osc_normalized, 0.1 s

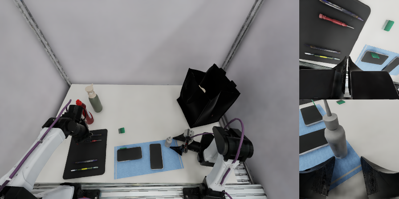R 266 -183 24, 38 92 -13, 92 -39 -5, 60. L 247 275 131, 31 1 -95, 47 -87 14, 0. Camera -49 -19 842, 62 -3 -79, -2 -100 2

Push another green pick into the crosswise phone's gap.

[0.002, -0.053, 0.007, 0.021, 0.035, -0.040, -0.39, -0.008, -0.026, -0.013, -0.030, -0.007, -0.042, 1.00]
